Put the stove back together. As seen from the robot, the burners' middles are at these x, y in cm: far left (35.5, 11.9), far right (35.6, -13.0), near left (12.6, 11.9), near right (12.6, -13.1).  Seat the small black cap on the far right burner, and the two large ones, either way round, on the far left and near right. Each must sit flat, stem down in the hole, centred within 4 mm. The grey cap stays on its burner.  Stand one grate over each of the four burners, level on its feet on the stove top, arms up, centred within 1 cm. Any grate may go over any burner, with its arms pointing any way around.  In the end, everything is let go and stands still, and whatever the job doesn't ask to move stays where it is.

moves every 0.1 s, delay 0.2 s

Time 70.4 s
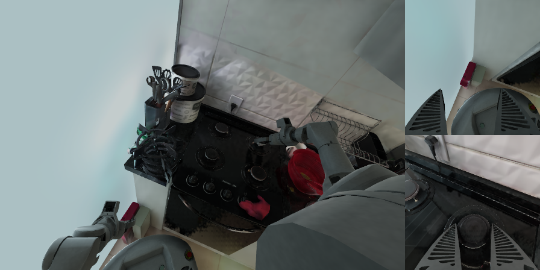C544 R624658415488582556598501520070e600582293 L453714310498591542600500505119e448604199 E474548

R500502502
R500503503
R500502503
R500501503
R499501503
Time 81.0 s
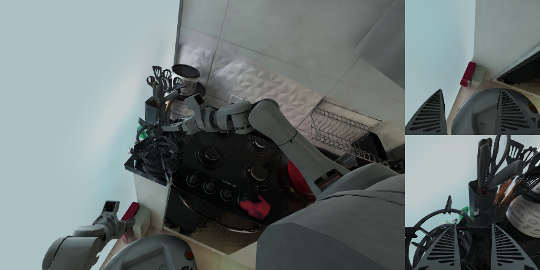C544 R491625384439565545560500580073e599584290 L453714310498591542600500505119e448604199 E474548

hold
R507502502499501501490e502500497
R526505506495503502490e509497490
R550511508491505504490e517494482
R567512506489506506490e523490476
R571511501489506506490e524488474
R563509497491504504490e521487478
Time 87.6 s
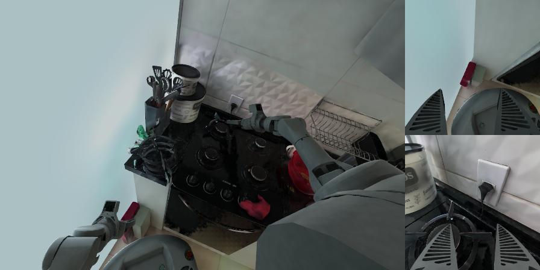C544 R583649441473564572594500535092e597583297 L453714310498591542600500505119e448604199 E474548

R501496499
hold
hold
hold
hold
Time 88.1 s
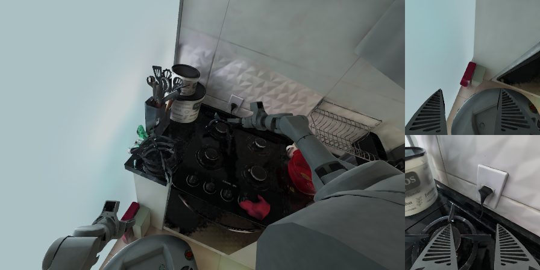C544 R583647441473564572594500535092e598582297 L453714310498591542600500505119e448604199 E474548

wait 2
R487495501500496500500e500498503
R448482502503486500500e500496507
R397465496506472499500e499493511
R360452478508460499500e500489515
R343451448507452498500e502485518
R407468463505470498500e501489512
R416474443504468497500e502488512
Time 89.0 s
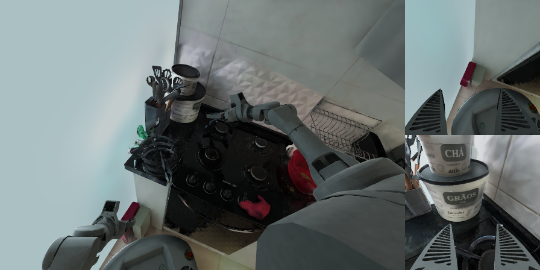C544 R529635427440562551562496578092e598579301 L453714310498591542600500505119e448604199 E474548

R397487393501453494500e504484513
R432487424502468496500e503488510
R457490422501470495500e504487509
R462505383497460492500e506484509
R476504376496459492500e507483508
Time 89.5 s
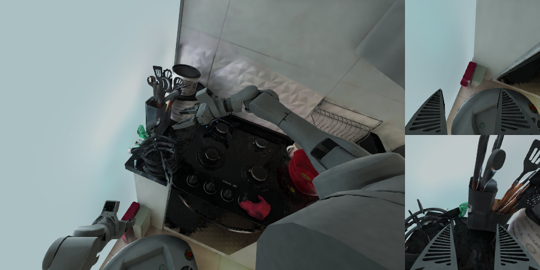C544 R494630387426567510508493599092e600572306 L453714310498591542600500505119e448604199 E474548

R497501409498469493500e506486506
R504500446499481495500e504491504
R502498481501492498500e502496502
R500498497
hold
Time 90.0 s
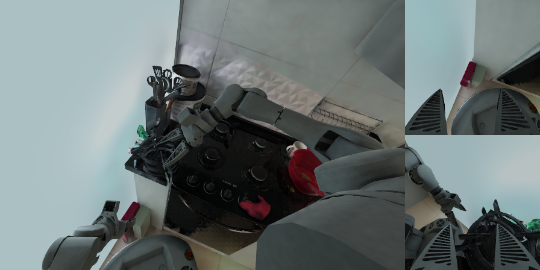C544 R489633346437573474462501592092e602568308 L453714310498591542600500505119e448604199 E474548

hold
hold
R501506501
R501512502
R501515501
R501514500
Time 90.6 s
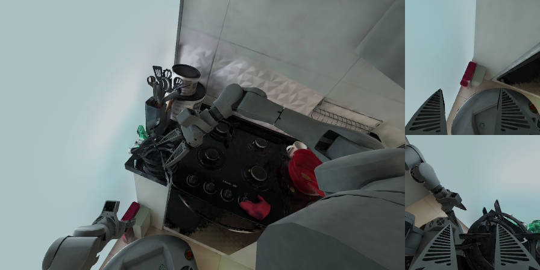C544 R489634347438574474461500592092e602568308 L453714310498591542600500505119e448604199 E474548

R502514500
R501509499
R500507499
R500507499
R500506499499499500496e500498502
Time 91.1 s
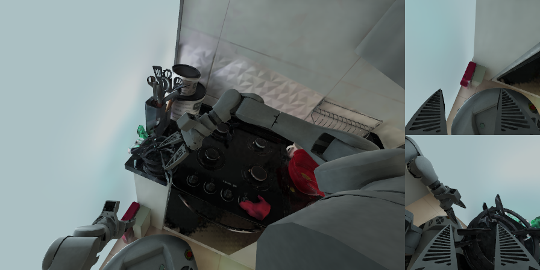C544 R490639347438574474461500592092e601569308 L453714310498591542600500505119e448604199 E474548

R500504499e501497502
R499497504
R499498502
hold
hold
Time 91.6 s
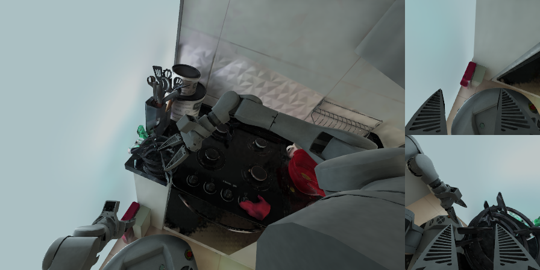C544 R490641347438574473460501592088e600569308 L453714310498591542600500505119e448604199 E474548

R499500500500500501468
R499500500500500501468
R500501500500500500485
R500501499500500500485
R501501499500500500485
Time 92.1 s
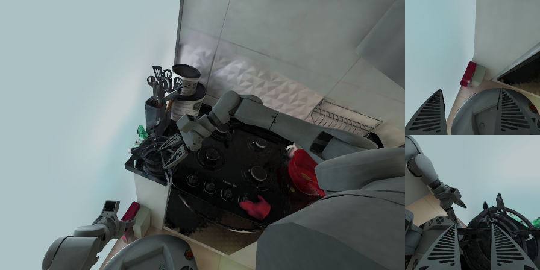C544 R489640347437573473460500592072e601569308 L453714310498591542600500505119e448604199 E474548

R500498499
R500494499
R500489500
R500484502
R500482502
R500481503
R500483503
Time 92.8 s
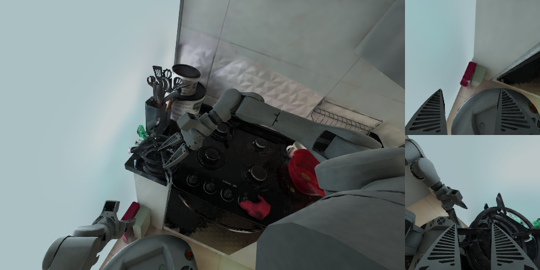C544 R490636346438573472460501592072e602567308 L453714310498591542600500505119e448604199 E474548

R499489503
R499494502
R499495502
R499496502
R499496502
